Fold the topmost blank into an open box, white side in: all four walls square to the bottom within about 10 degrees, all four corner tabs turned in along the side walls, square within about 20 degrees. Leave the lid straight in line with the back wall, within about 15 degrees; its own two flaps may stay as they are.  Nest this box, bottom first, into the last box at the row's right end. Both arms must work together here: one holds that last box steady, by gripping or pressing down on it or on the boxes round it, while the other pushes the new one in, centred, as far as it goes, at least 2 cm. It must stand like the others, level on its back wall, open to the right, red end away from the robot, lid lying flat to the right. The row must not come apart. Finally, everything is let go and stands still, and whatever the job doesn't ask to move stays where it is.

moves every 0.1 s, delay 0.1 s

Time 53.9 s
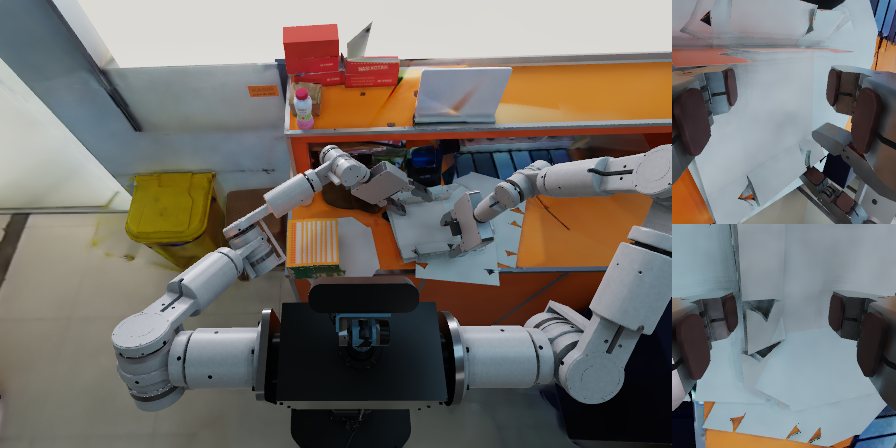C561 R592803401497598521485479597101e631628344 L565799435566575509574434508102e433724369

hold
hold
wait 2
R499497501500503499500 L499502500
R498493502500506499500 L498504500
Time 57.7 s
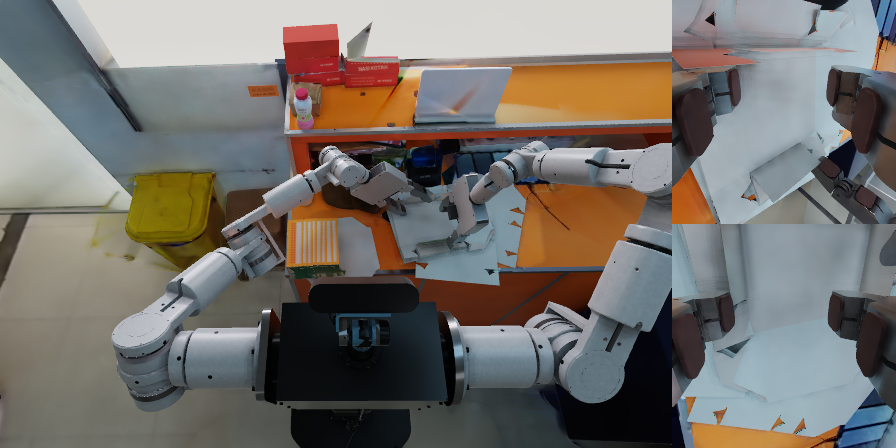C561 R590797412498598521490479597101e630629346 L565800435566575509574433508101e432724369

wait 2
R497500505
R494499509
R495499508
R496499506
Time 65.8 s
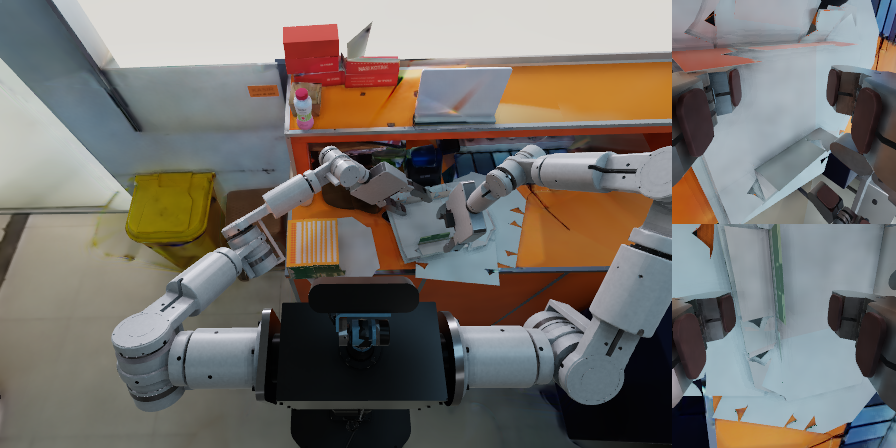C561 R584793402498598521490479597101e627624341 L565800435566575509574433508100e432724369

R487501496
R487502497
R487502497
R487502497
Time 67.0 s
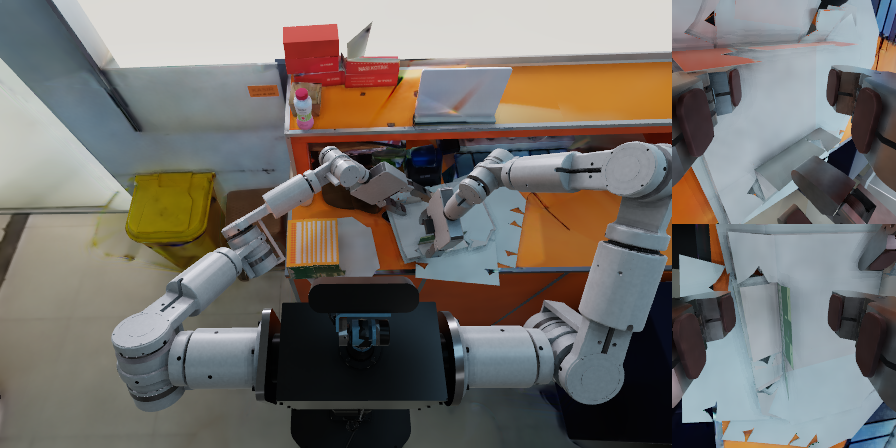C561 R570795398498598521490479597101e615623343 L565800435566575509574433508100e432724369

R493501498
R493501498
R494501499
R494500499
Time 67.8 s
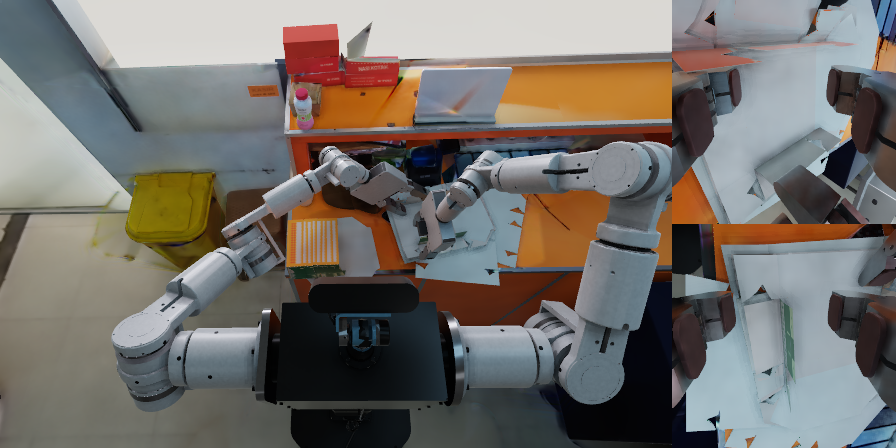C561 R565796397499598521490479597101e610624343 L565800435566575509574433508100e432724369

R497500500
R497500500
R497500500
R498501499
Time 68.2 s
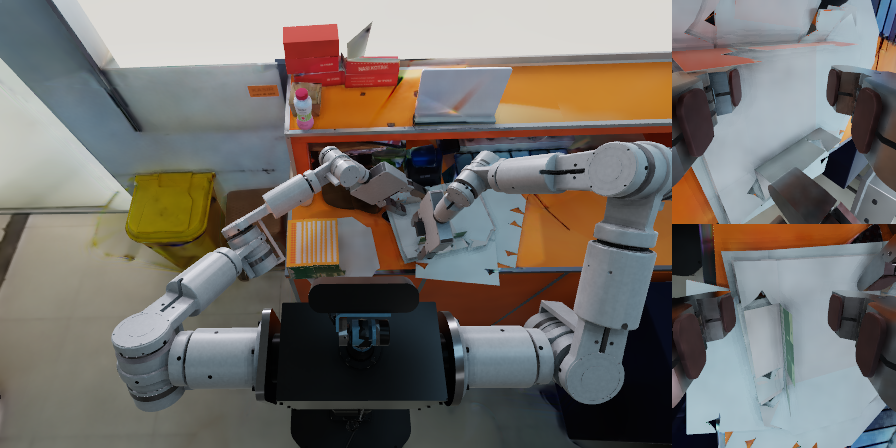C561 R564796397498598521490479597101e609624344 L565800435566575509574433508100e432724369

R498501499
R498500499e502502503
R498500500e503502503
R497500500
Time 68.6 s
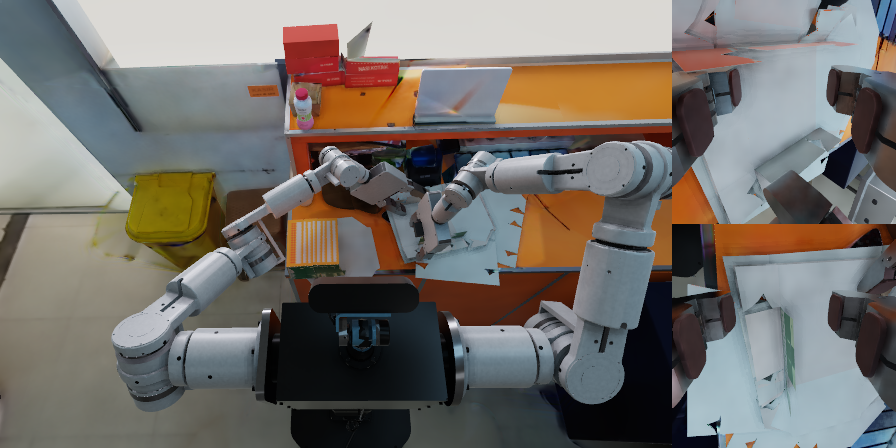C561 R562796396498598521490479597101e608624344 L565800435566575509574433508100e432724369

R497500499
R498501499
R498501500
R498500500
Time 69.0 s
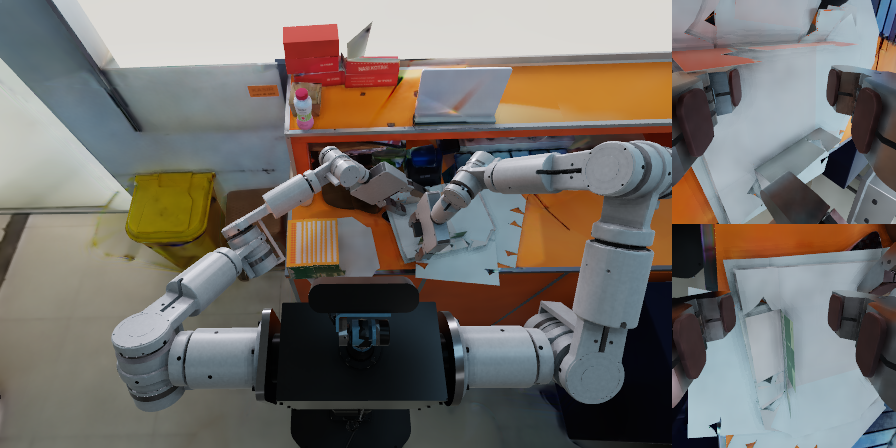C561 R562796396498598521490479597101e608624344 L565800435566575509574433508100e432724369

R498500500
hold
hold
hold
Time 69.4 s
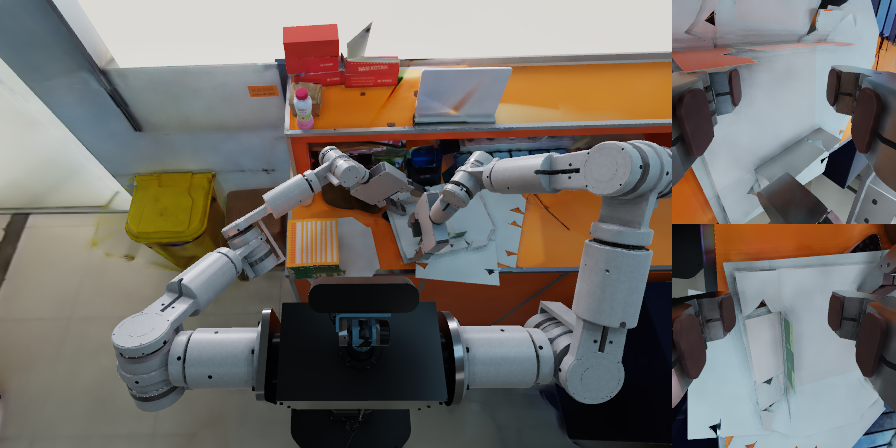C561 R561796396498598521490479597101e607624345 L565800435566575509574433508100e432724369

hold
R499506499
R498512499500498500500
R498514498500497500500
R498514497500497500500
R499508498
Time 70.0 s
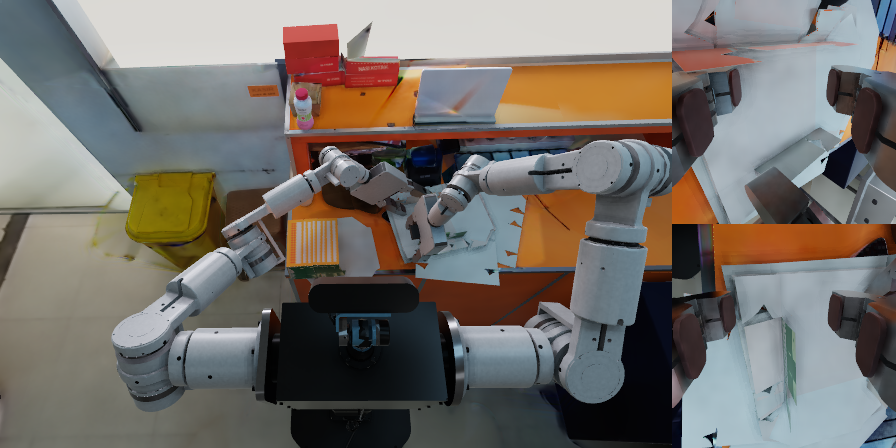C561 R560801396497598521487479597101e606627347 L565800435566575509574433508100e432724369

R497505502
R495505506
R496503507
R498501507
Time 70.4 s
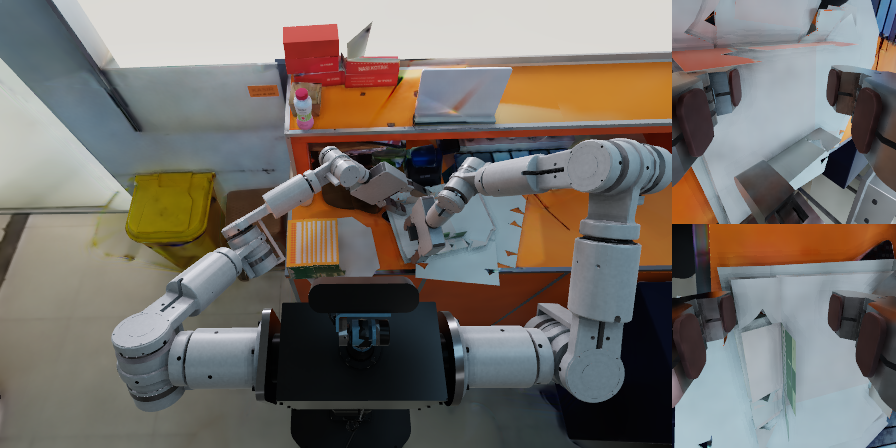C561 R559803398497598521487479597101e604628349 L565800435566575509574433508100e432724369

R499499505
R500498504
R499497504
R499495505
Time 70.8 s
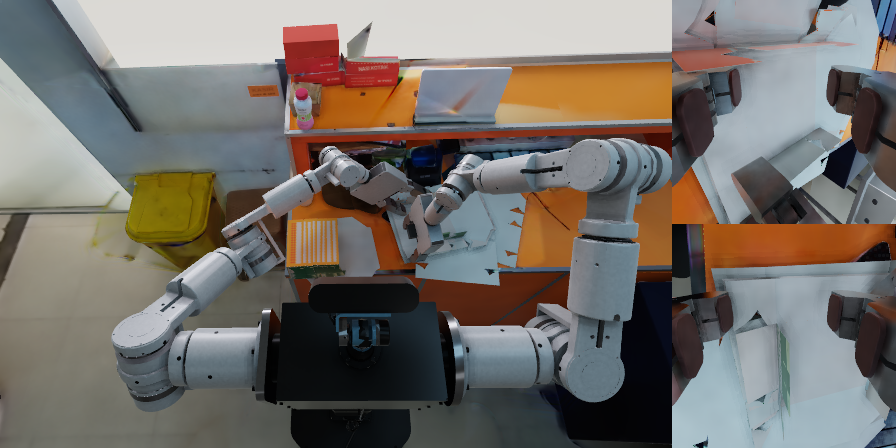C561 R558803399498598520486479597101e605629350 L565800435566575509574433508100e432724369

R499494506
R499494507
R499494509
R498494510
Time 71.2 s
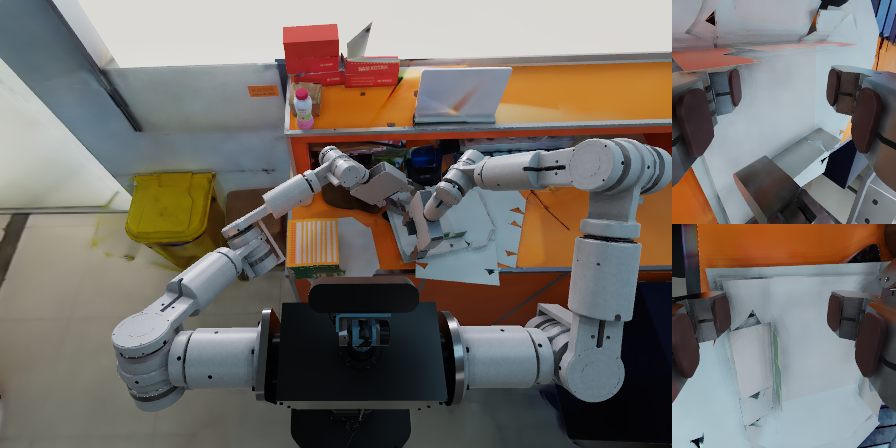C561 R558800401498598520486480597101e606629350 L564800436566575510574434508100e432724369

R498495512
R498496514
R498498510
R498498509
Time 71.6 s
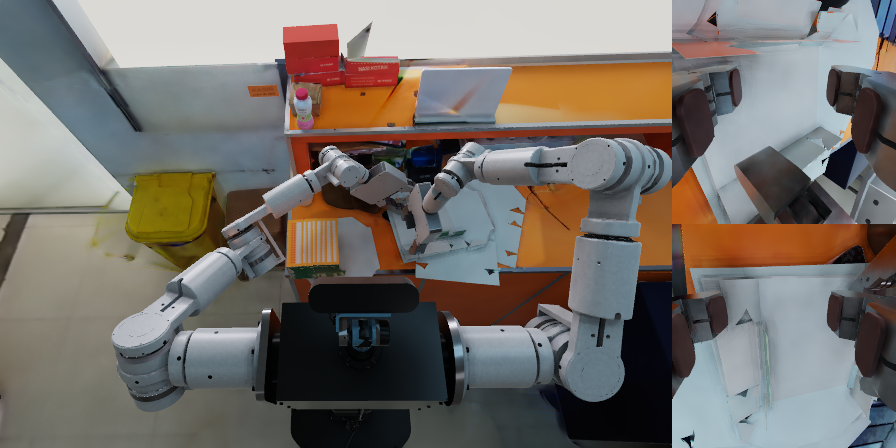C561 R557799405497598520487480597101e607630351 L564800436566575510574434508100e432724369

R499497511
R499497511
R498498511
R498499511
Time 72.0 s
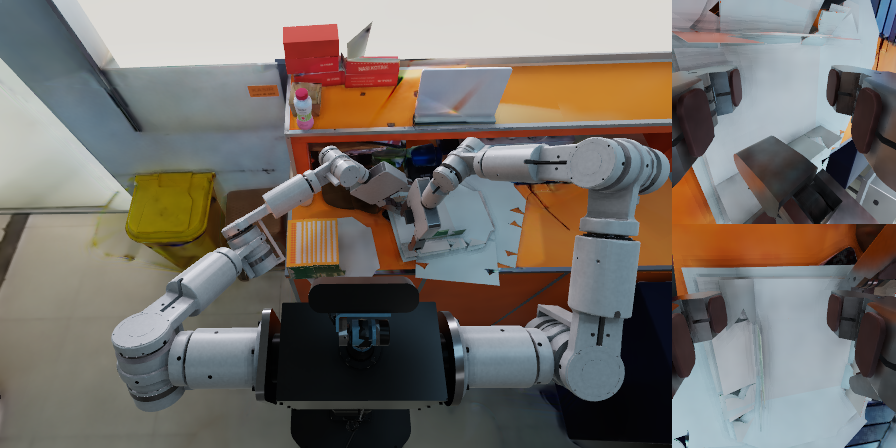C561 R556797409497598520487480597101e608631352 L564800436566575510574434508100e432724369

R499501508
R500502504
R500502502
R500500500500500500500
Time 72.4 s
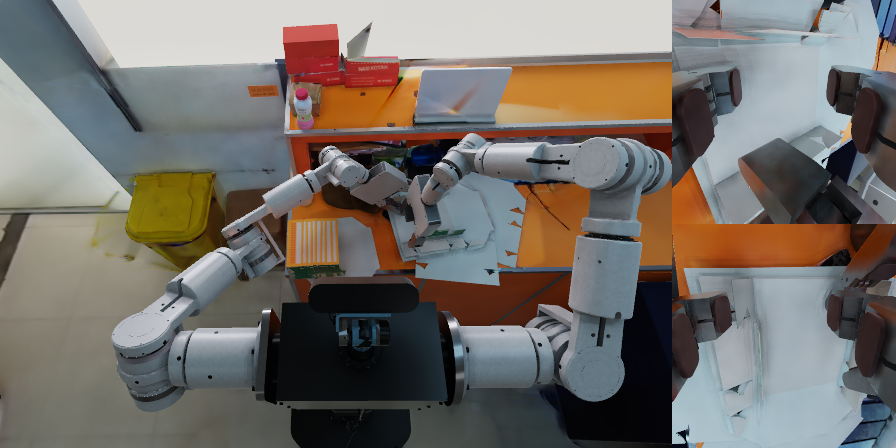C561 R555796411497598521487479597101e608631352 L564800436566575510574434508100e432724369

R500500500500500500500
R499501506
R501502502
hold
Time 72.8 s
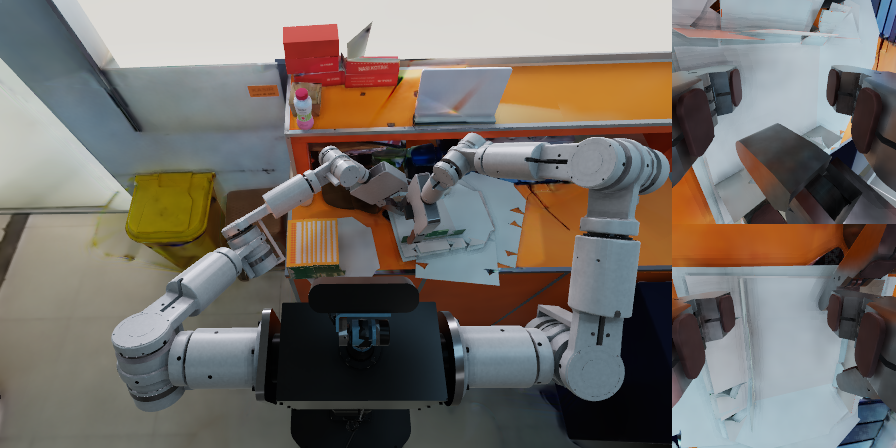C561 R556796412497598521487479597101e607631352 L564800436566575510574434508100e432724369

hold
R498499497504500500500 L499500499
R496499494507500501500 L499500497
R498499491507500500500 L499501497
R497498494507500500500 L499500498
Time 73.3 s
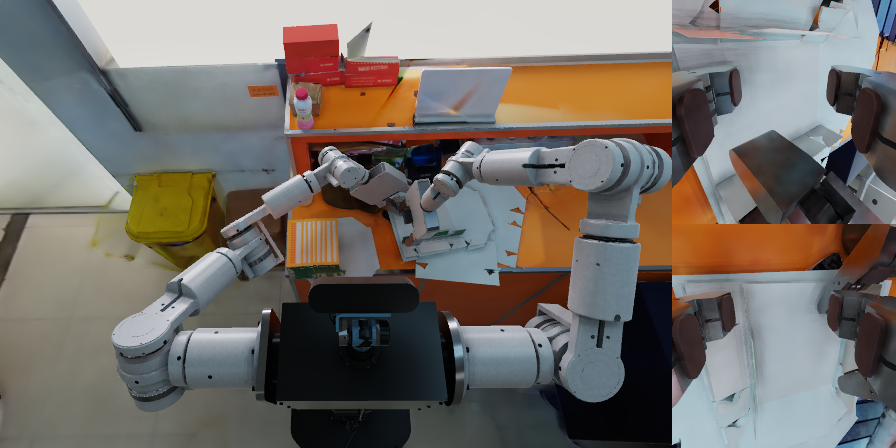C561 R554796409496596528488471595101e603628348 L564800435566575509574433508100e431725369

R497498495506500500500 L499500498
R499499496504500500500 L499500498
R500499497504500500500 L499501498
R499499497504500500500 L499501498
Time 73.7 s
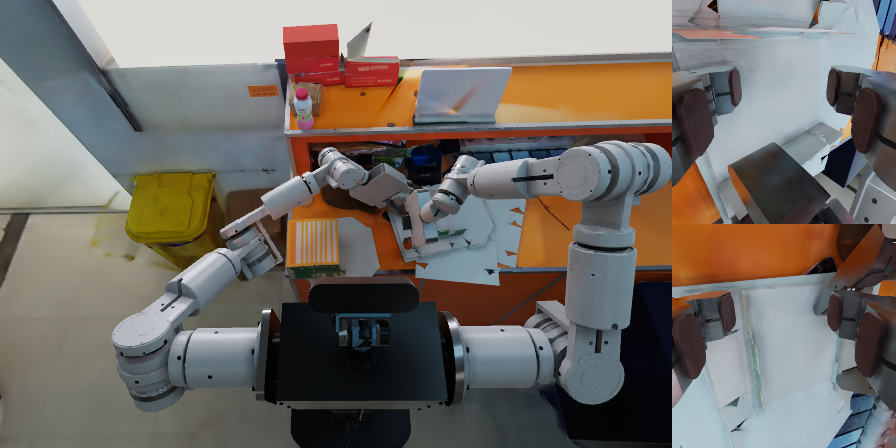C561 R553796408495593535489464593101e594623341 L564800434566575509574433508100e430726369

R499500496504500500500
R499500496504500500500 L499500499
R500499497503500500500 L499500498
R499499498503500500500 L499501498
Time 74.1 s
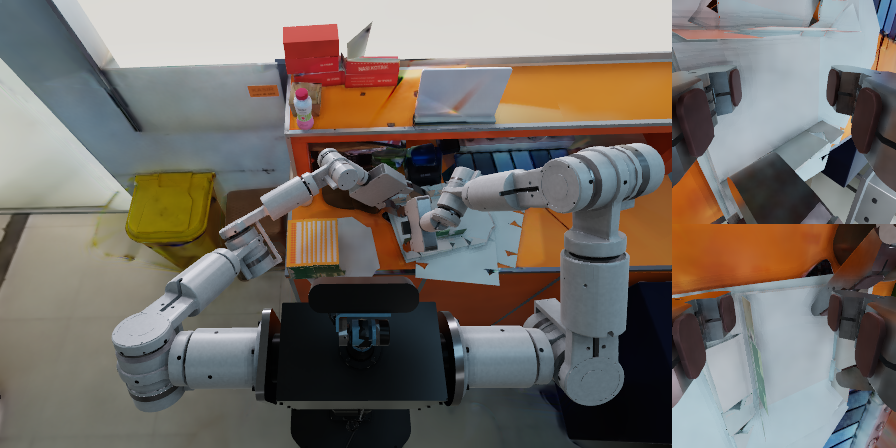C561 R552796406495591541489459591101e586622335 L564800433566575509574433508100e430726369

R499499498503500500500
R499499498503500500500 L499500499
R500500497502500500500
R500500498502500500500 L499500499
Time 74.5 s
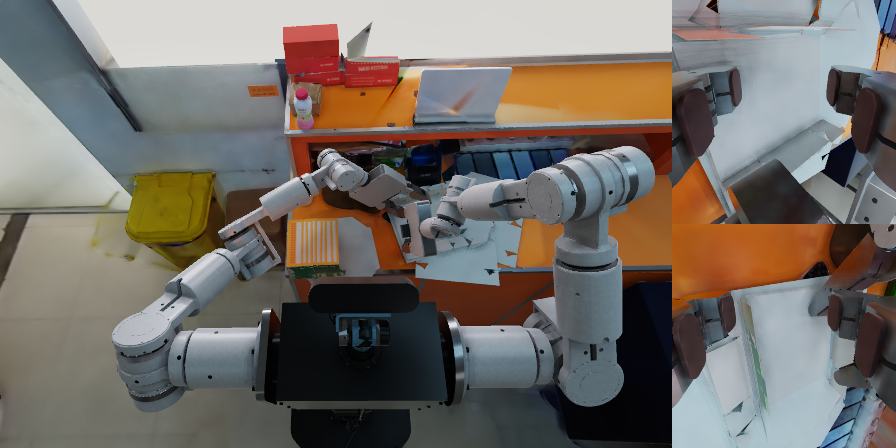C561 R552796405495590544489456589101e579621331 L564800433566575509574433508100e429727369

R499500498503500500500
L499500499
L499500498
L499501497
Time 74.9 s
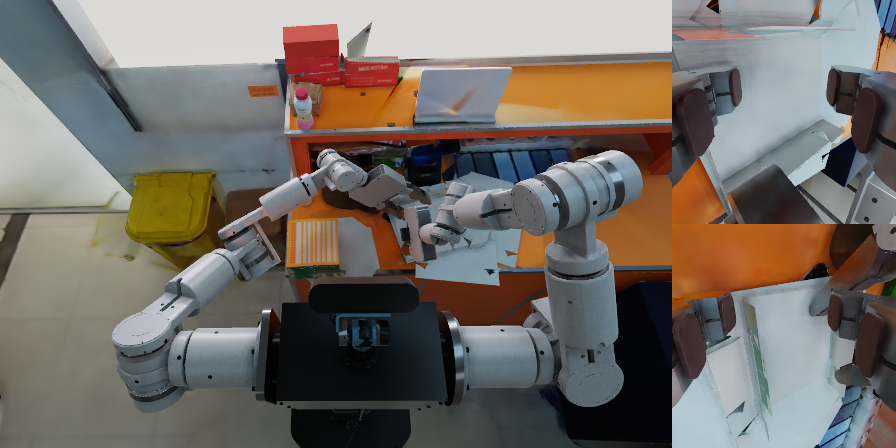C561 R552796404495589546489453588101e574621327 L563800432566575509574433508100e429727369

L499501497
L499500498
L499500498
L499501498e501506497
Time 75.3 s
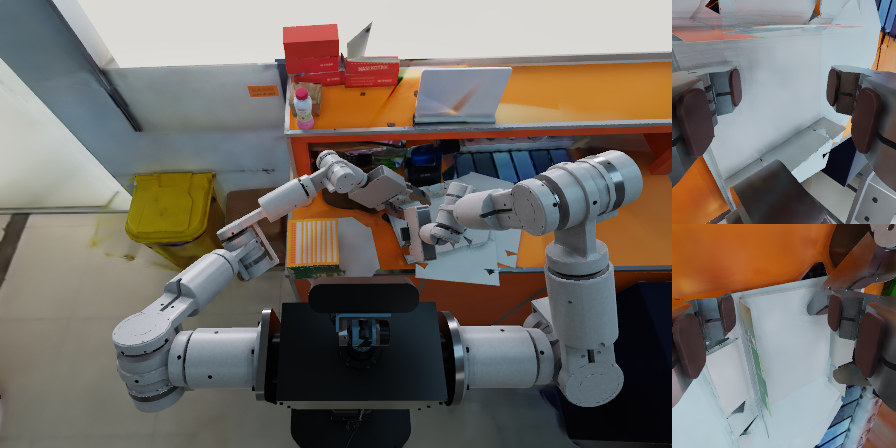C561 R552796405495588546489453588101e574621327 L563800432566575509574433508100e428728369

Le502505497
hold
hold
hold
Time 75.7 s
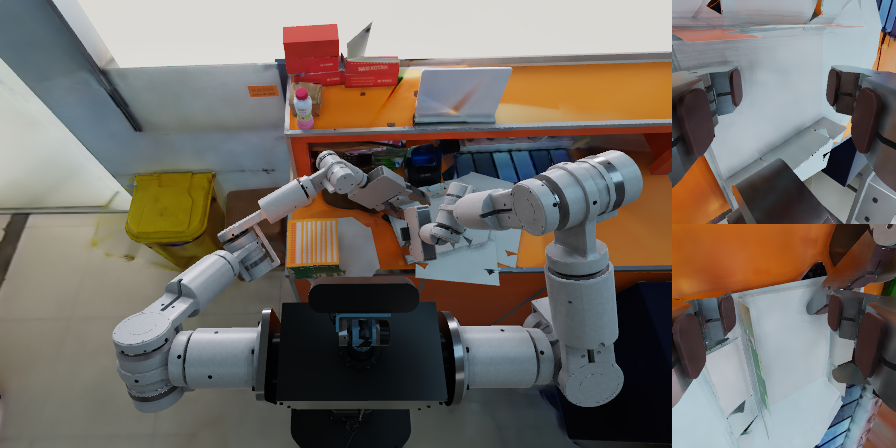C561 R552796405495588546489453588101e575622329 L563800432566575509574433508099e428729368

R503501504500497500500
R506503509500494500500
R509505511500494500500
R506504507500497500500
R502501505
